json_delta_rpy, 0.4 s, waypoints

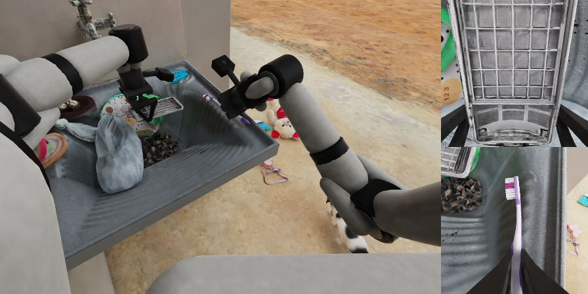R 577 46 53, 59 41 -69, 63 -78 8, 9. L 591 288 30, 0 0 -100, -83 -56 0, 79. Base. Camera 65 59 420, 69 0 -72, -1 -100 -1

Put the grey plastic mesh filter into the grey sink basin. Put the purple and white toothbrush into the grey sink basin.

{"right": {"position": {"x": 0.9, "y": -1.0, "z": 0.1}, "rotation": {"roll": -0.2, "pitch": -0.2, "yaw": -0.1}, "grip": 0.00}, "left": {"position": {"x": 2.1, "y": 2.1, "z": -61.0}, "rotation": {"roll": 0.8, "pitch": 0.2, "yaw": 0.5}, "grip": 0.74}, "base": {"forward": 0.0, "left": 0.0, "turn_left": -0.1}}
